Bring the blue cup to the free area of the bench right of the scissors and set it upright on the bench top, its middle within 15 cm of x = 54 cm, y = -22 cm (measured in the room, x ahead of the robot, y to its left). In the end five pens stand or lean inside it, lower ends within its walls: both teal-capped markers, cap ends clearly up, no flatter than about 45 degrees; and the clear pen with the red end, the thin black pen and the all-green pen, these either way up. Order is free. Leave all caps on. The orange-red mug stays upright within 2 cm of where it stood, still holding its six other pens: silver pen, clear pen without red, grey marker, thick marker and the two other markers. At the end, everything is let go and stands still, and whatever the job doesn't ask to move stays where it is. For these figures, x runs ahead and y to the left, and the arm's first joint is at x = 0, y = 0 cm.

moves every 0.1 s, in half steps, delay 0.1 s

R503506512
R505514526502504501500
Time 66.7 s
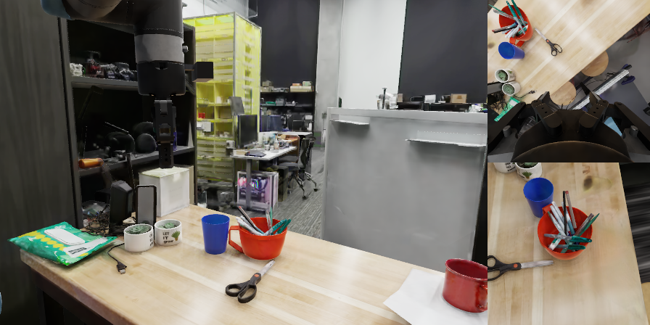C511 R468529383503600500525499403085

R510534563502510501500
R517552598504514501500
R521574638506520502460
R527592668508524503460
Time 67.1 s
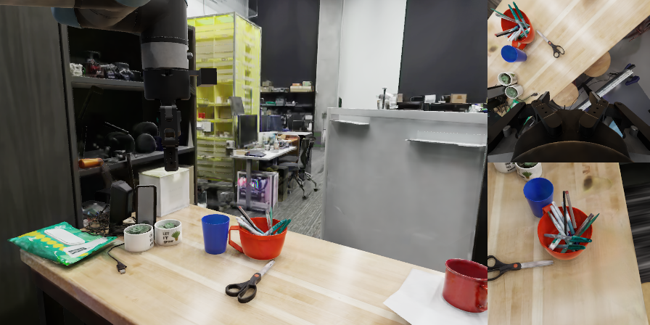C511 R470533391503600501521501402085

R527604688508528503460
R528612699509528504490
R529614704509530504461
R529616707509530504477
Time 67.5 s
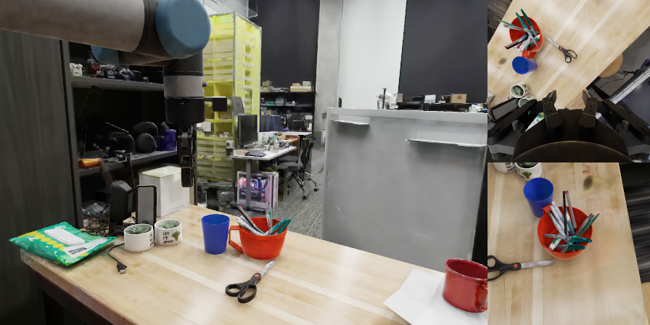C511 R475547417502600505507505400045

R529616704509530504489
R529614702508528503489
R524612681506524505500
R521610661505520504500
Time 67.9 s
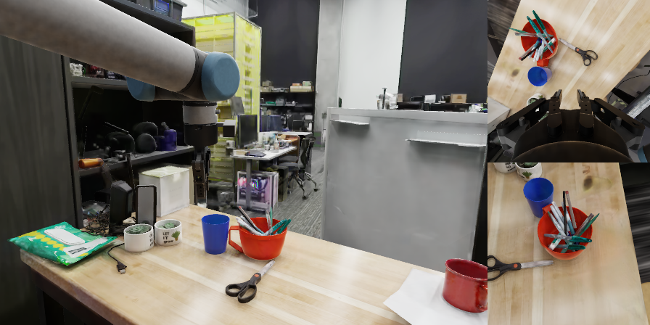C511 R479560441501600508496509400034

R515604626503514502500
R511596598502508501500
R507578568
R504562548
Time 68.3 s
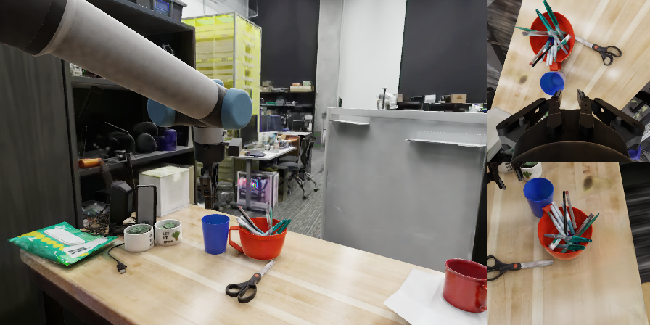C511 R480570453501600510491510401034

R501542528
R500526517
R498516509
R499510504
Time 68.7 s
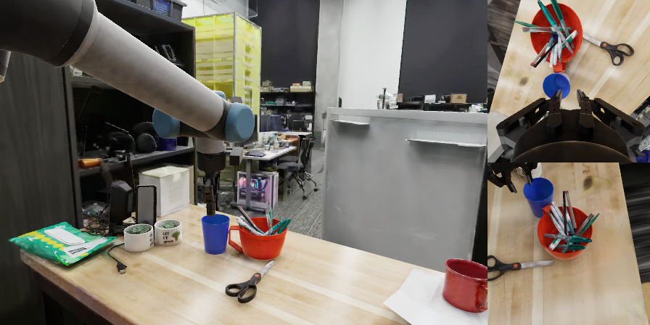C511 R481575456501600510491510401034

R498506503
R497504500
R497504500
hold
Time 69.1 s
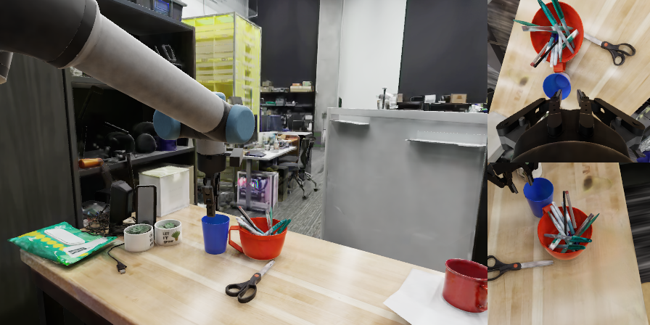C511 R481575457501600510491510401034

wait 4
R500508500
R500516500
R502536501
R503556502
R505570504
R504578505
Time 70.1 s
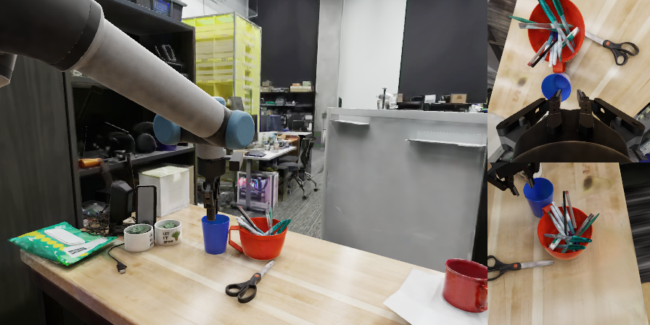C511 R481581457501600510491510401034

R503568502
R503556502
R502536501500500500466
R500518500500500500466
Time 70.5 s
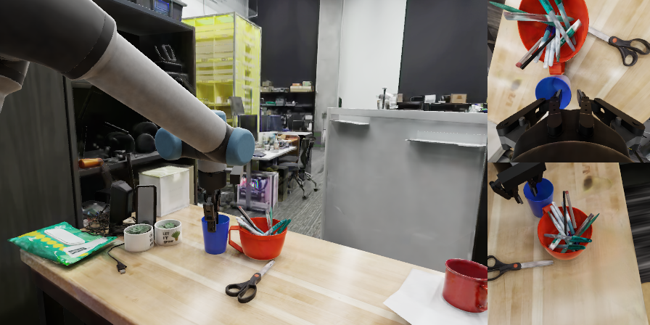C511 R481588458501600510491510401034

R500508500500500500466
hold
R500502497500500500479
R500502497499500502494
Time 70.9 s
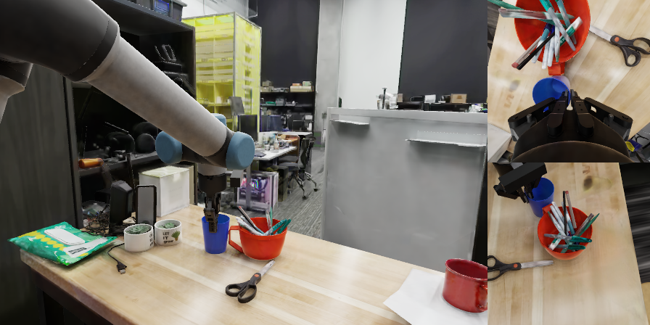C511 R481588458501600510491510401004

hold
hold
R498496499
R500492500
R500478500
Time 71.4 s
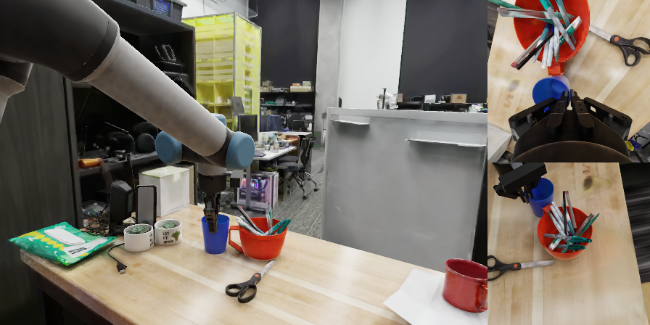C511 R481588457501600509491509401004

R500464500
R497450488500506500496
R492436477503514500496
R479436444503532500496
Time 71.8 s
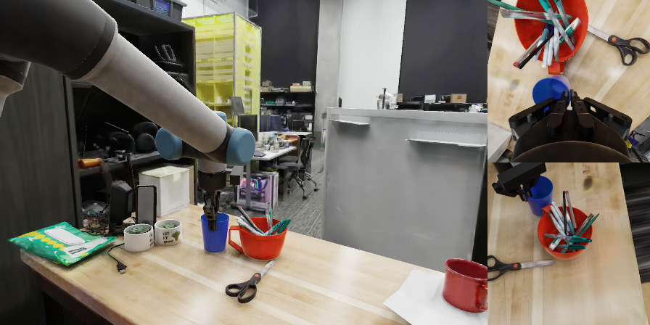C511 R481585457500600508490508401004

R469438414501548498496
R464450375501570498496
R461460346501588498496
R491472338501602498496
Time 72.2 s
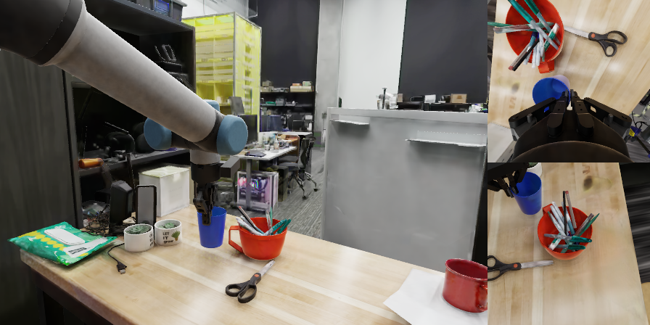C511 R477579446502600508469509405004

R522482341501612498496
R580492363501618498496
R627500380501622498496
R668506399501624498496
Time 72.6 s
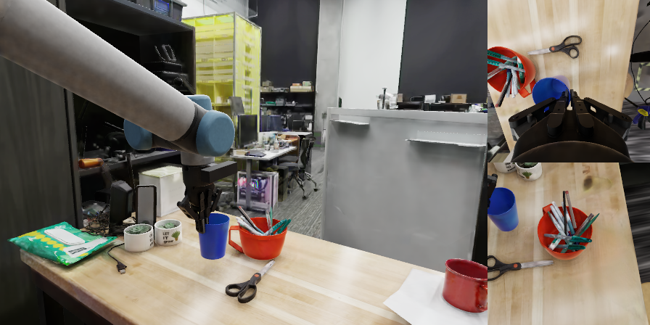C511 R483578426506600506425509434004

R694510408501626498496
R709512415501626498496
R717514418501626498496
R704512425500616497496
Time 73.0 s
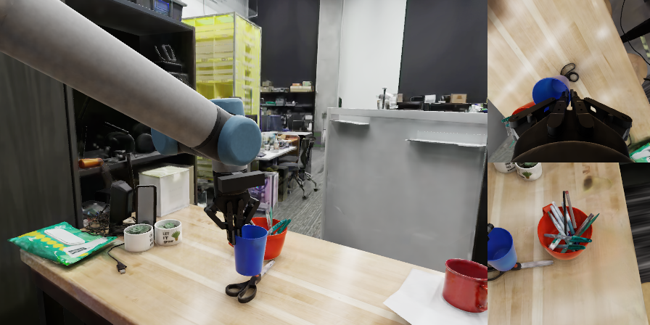C511 R506580416509600502402509481004

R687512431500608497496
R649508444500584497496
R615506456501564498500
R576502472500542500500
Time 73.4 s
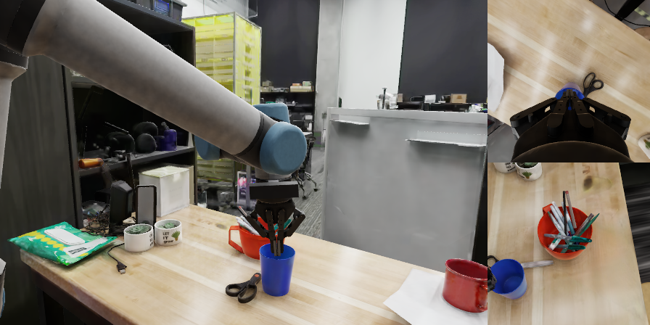C511 R524581409509600498402509516001

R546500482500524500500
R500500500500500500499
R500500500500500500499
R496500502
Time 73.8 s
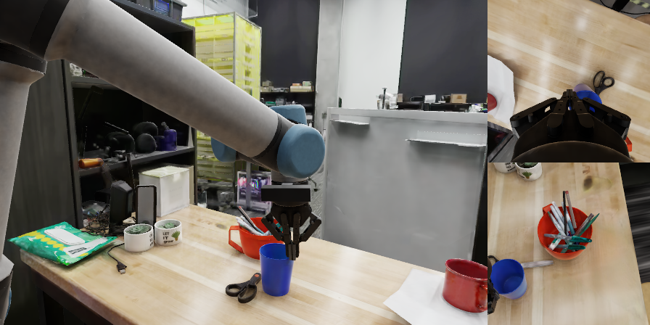C511 R528582408509600497403509524001

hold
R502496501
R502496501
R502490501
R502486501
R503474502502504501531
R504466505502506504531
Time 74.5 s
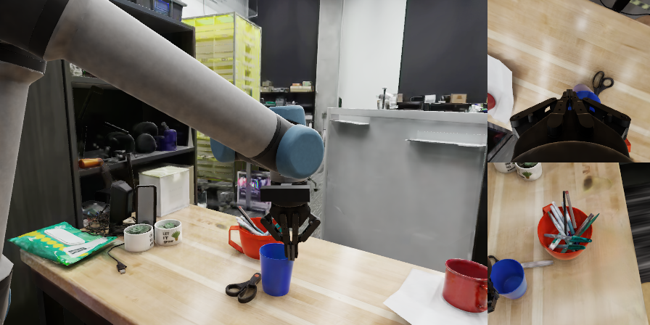C511 R528581408508600498403509524001

R508464513506518512531
R512466521508530519531
R515476526511540526520
R517486530513544530500
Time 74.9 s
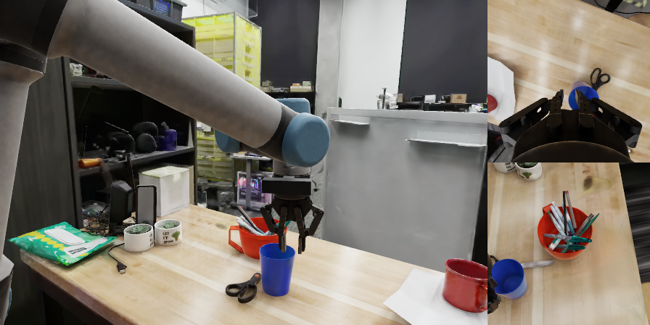C511 R528578410503600499405503531032

R514512525511538526500
R510534520508530519500
R505556514506520512500
R501570508502512507500
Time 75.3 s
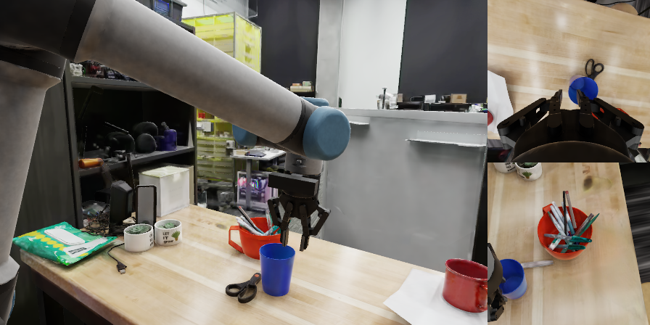C511 R529580413493600504411492546032

R501566506502506504500
R499558502
R500540500500502503468
R500522500499500502468
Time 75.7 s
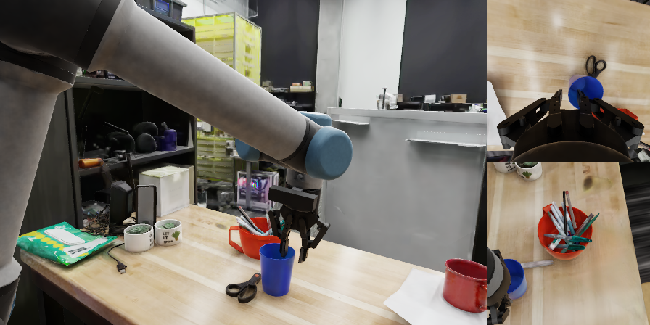C511 R529586414493600505412491547032

R501512498499500502468
R501506498
R501504498500500500480
hold
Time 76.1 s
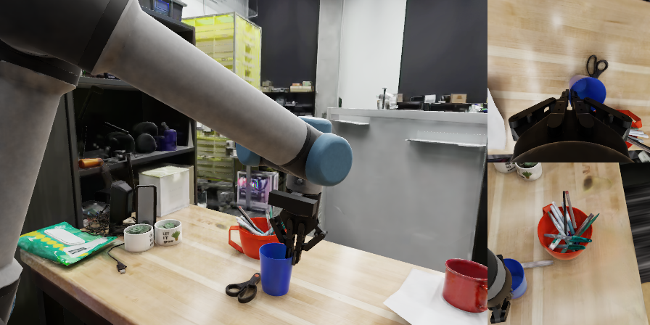C511 R529587414492600505412491547004

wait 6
R500498497
R500494497
R500484497
R498472499
R504460495
R508448493
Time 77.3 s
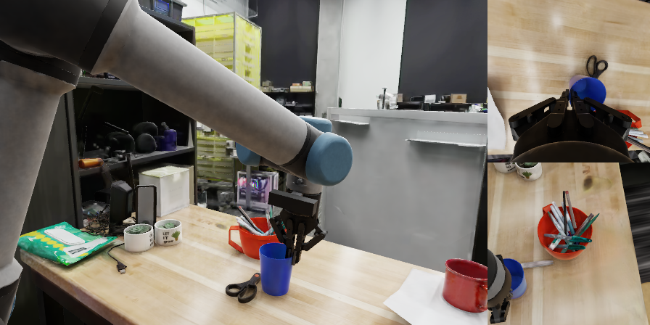C511 R529587414492600505412491547004

R524448481500502500496
R540452470500504500496
R562466451501506498496
R580478437501508498496
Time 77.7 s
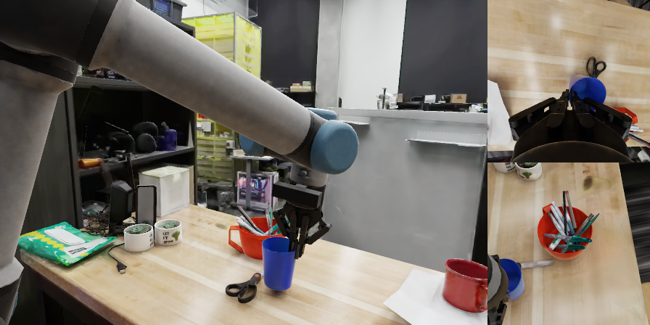C511 R532582411491600505413490548004

R583488432501508498496
R583496432501508498496
R569498444
R555500456
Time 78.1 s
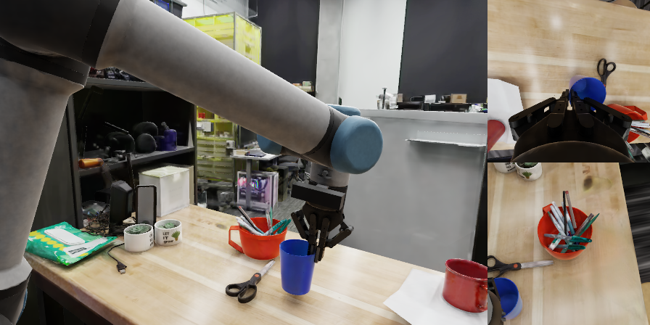C511 R542581403492600505414490551004

R536498472
R522498484
R512496491
R508496496
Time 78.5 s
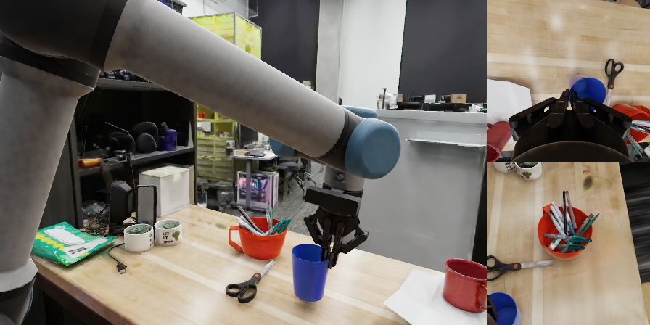C511 R546581400492600506415490552004

R504496498
R503496500
hold
hold
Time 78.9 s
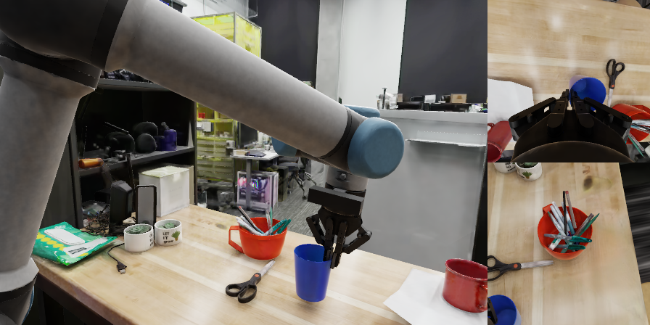C511 R547581400492600506415491552004

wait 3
R499504502
R499508502
R498520503
R498530503
R496536502
R496540502
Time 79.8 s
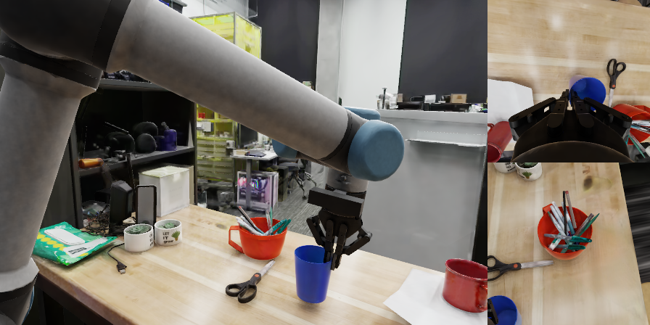C511 R547583400493600506415491552004

R496534502
R498530503
R498520503499500502517
R498514503499500502517
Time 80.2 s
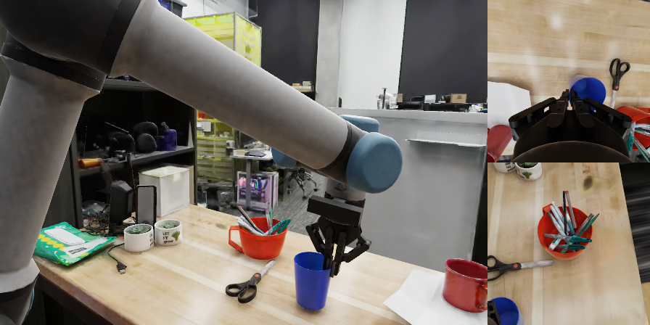C511 R547586400493600506415491552004

R496510502499500502517
R496506502500500500517
R496504502500500500509
R498504503
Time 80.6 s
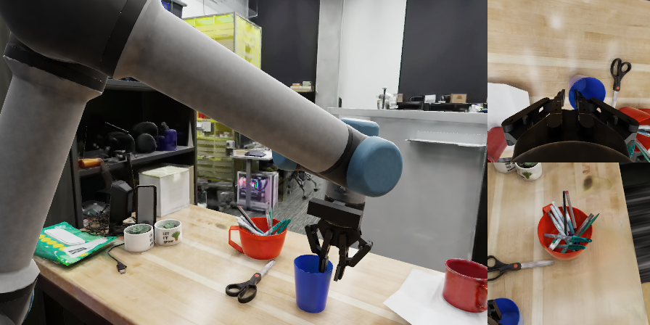C511 R547587400492600505415491552021

R498502503
hold
hold
hold
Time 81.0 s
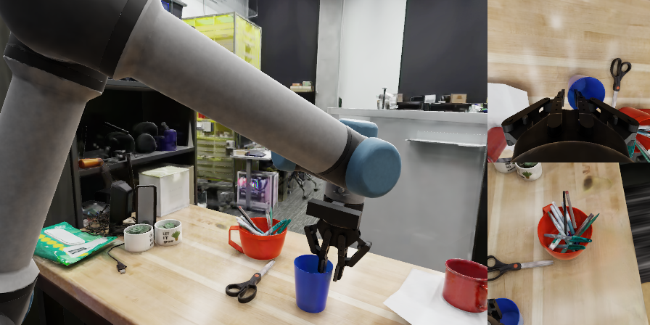C511 R546588400492600505415490552021

R500492500
R499484502
R499462504
R500440507
R498422526500504497500
R495410544500510497500
R490414583498522496500
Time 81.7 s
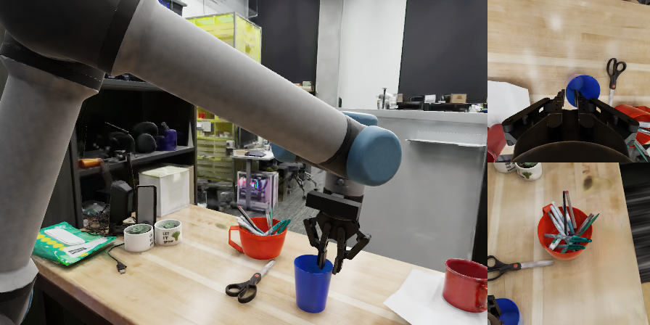C511 R546581403492600505416491553021

R485422614496534495500
R480434650495548494500
R477448678493556492500
R472456697493562492500
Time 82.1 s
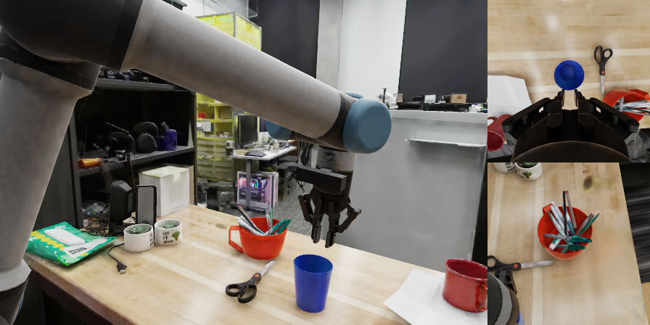C511 R544573416495600504424493565021

R469462707493566492500
R470470703492564494500
R471478698492562494500
R475494674494550495500
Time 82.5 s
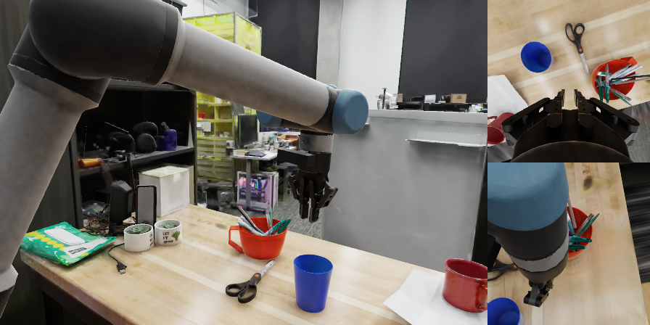C511 R541569441498600502444497583021

R477510650495540496500
R481526618498528496500
R486538592498516499500
R491538566498510499500
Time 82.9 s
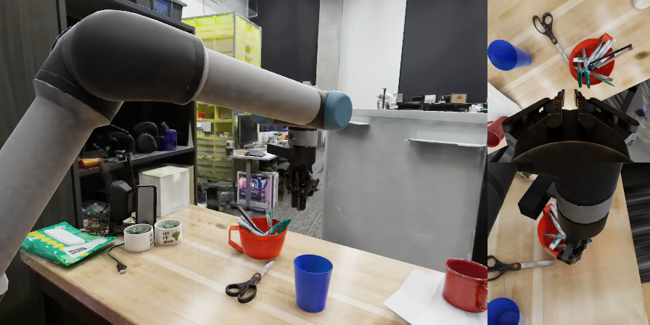C511 R537572459500600500459500591021

R495532546
R498522529
R501512516
R501504508
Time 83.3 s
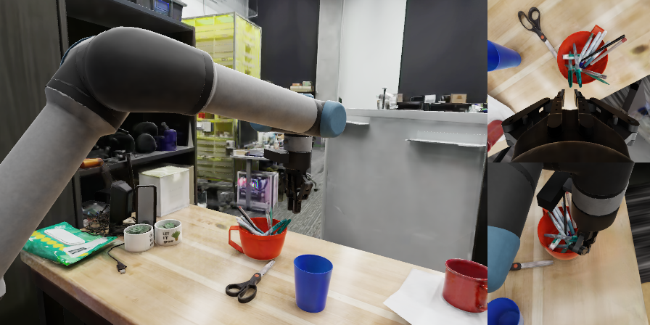C511 R537575463500600500460500592021

R502500504
R503498502
R503498502
R504496501
hold
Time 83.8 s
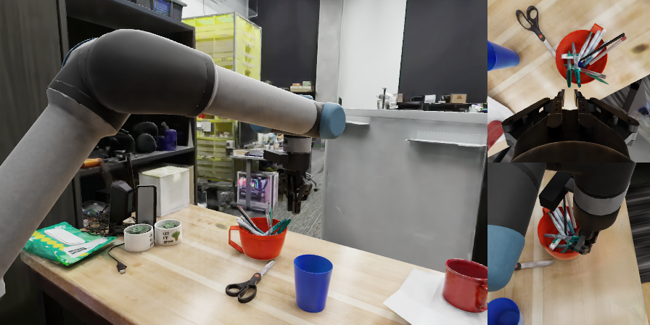C511 R537575464500600500460500592021

hold
hold
hold
hold
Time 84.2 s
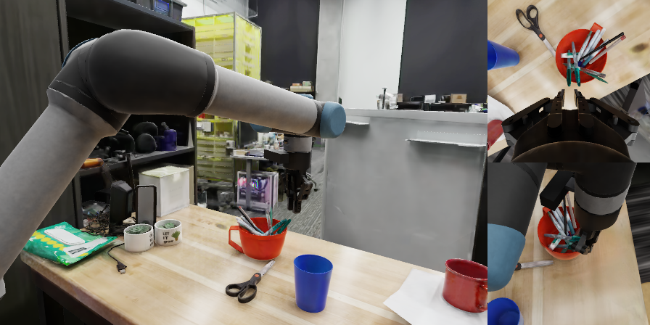C511 R537575464500600500460500592021

hold
R497506498
R497510498
R491522496500498500500
R489530494
R485538494
R483540492502496501500
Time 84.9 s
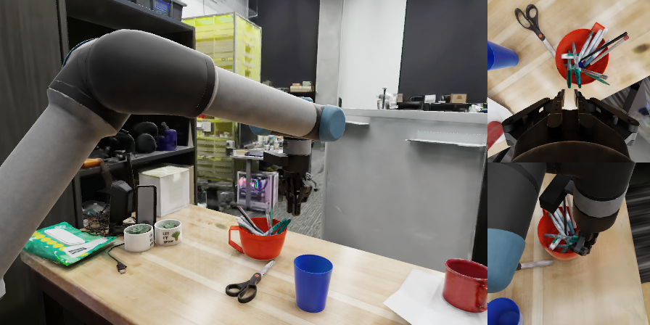C511 R536578464500600499460501592021

R482534494
R484530495
R485520496
R490514497
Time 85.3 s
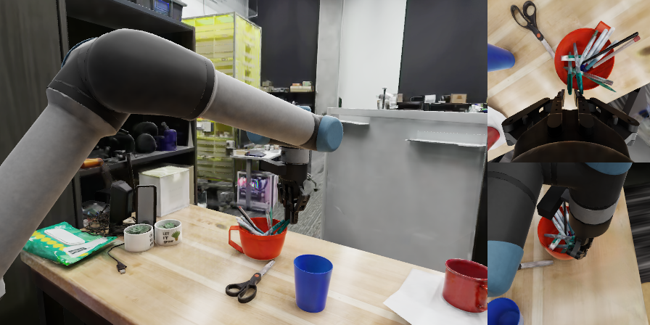C511 R535584462499600499459500591021

R491506498501500498479
R494500501501500498479
R494496501501500498479
R496492502
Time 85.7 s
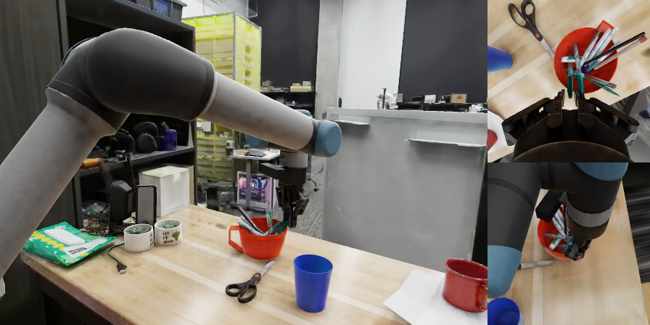C511 R534585462499600500459500591011

R496492502501500498489
R496492502501500498488
R496492502501500498488
R496494502
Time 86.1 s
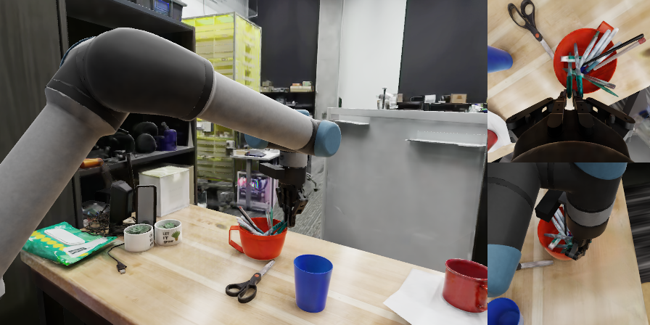C511 R534584462500600500459500591012

R499496502
hold
hold
R506494502
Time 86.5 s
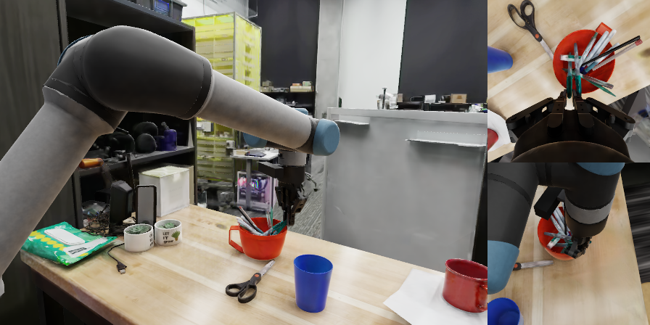C511 R534584463500600500459500591011

R512488504
R527466510501500498490
R540450517501500496490
R553428520503500492490
R562410521504500488490
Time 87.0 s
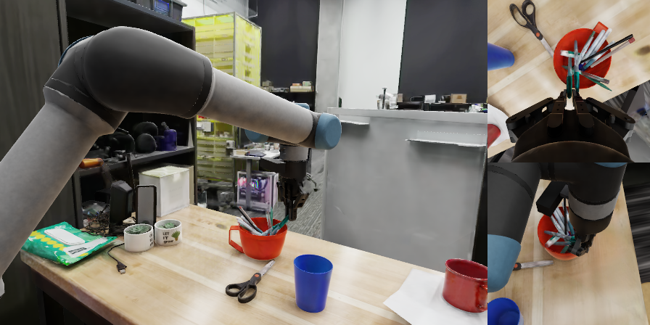C511 R536578464502600501459500591011

R554388511509502482490
R543370500511504476490
R530362470513506470490
R522356447514508465490
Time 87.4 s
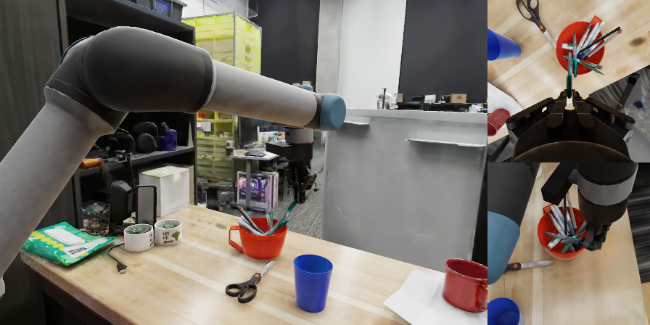C511 R542565466510599505459500591011

R522374407515510464490
R526396372515512464490
R533428332514514465490
R541452303512516467490
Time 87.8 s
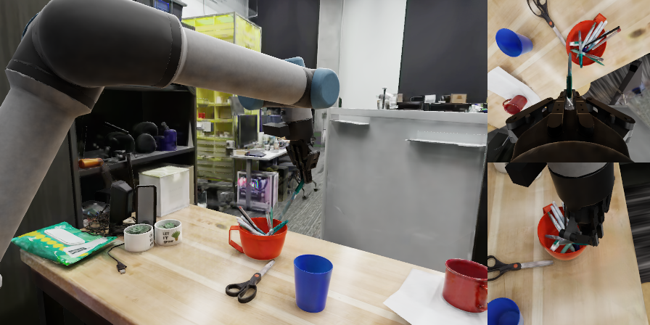C511 R545549452527596511463500593011

R543470282511518466490
R546480272510518467490
R544488285510516470490
R540490300508516473490
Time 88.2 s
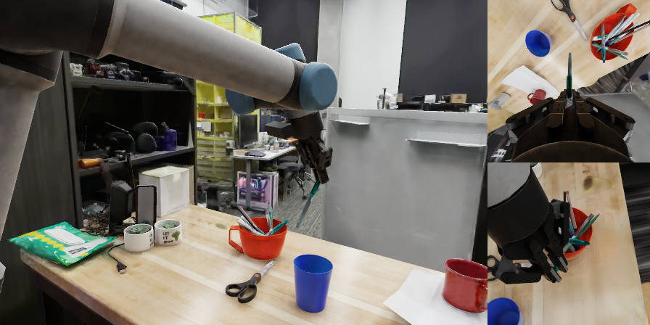C511 R550546429539591513469500595011

R533494340506512479490
R525496376505510484490
R517498420503506490490
R512500451502504494490
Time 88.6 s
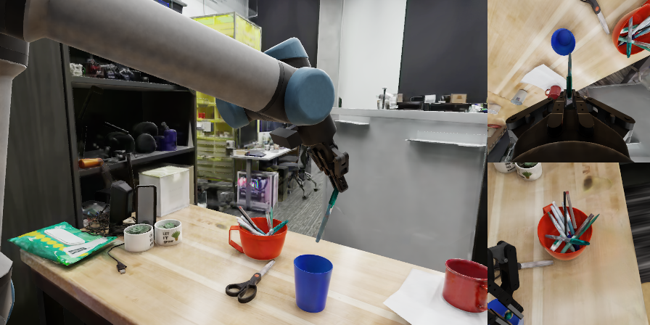C511 R553544410548587513474500597011

R508502473
R506502485
R504504491
R505504494
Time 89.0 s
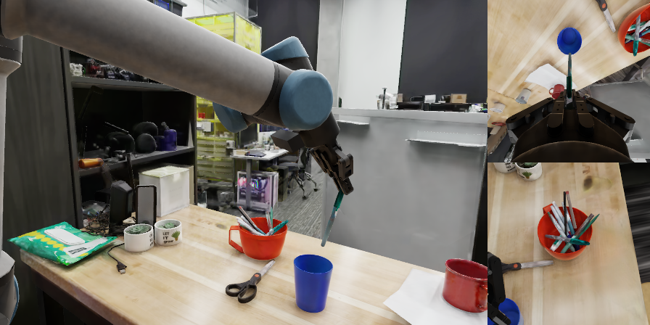C511 R554544408549586513475500597011

R504504495
R502502497
hold
hold
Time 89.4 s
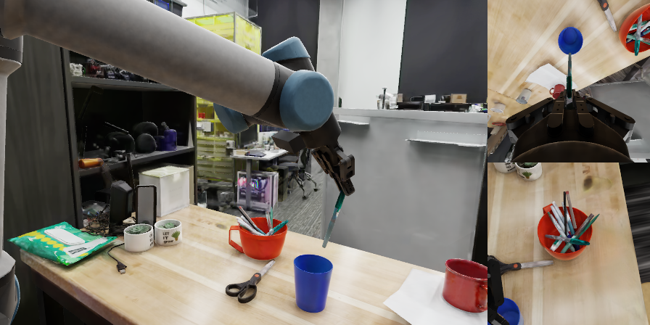C511 R554545408549586513475500597011

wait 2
R497510500
R493520500
R485550496498498503490
R476576495
R470600493496498505490
